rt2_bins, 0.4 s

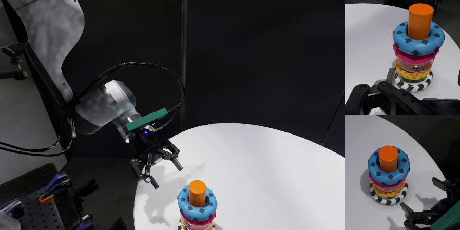R 424 -229 142, 1 -89 -45, -100 1 -3, 88. Camera 196 -486 533, 60 65 -47, 73 -69 -1

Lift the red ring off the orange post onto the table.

0 129 122 125 123 132 134 0
